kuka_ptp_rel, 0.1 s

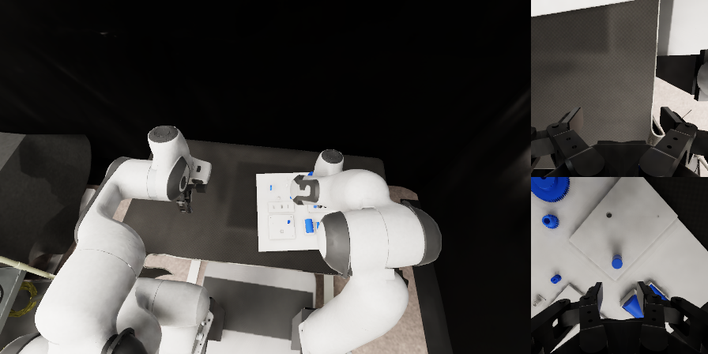R joints 27 7 -20 -143 4 151 -4, 469 -201 109, 1 -1 -100, -61 -79 0, 40. L joints 0 -40 0 -153 0 112 45, 327 250 316, -2 -1 -100, -100 0 2, 85. Camera -81 -23 1156, 53 4 -85, 10 -100 2

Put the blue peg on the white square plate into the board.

R: PTP_REL {A1 -0.25, A2 0.42, A3 0.08, A4 0.24, A5 0.29, A6 0.15, A7 -0.40}
R: GRIP(40.2)
